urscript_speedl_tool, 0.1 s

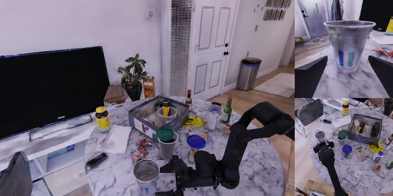R 14 521 351, -97 21 9, 9 0 100, 86. Camera 582, -2 43 90, 100 5 0

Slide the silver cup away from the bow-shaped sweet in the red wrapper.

speedl(in_tool([0.000, -0.005, 0.021, 0.00, 0.05, 0.01]), a=5)
rq_move(0)
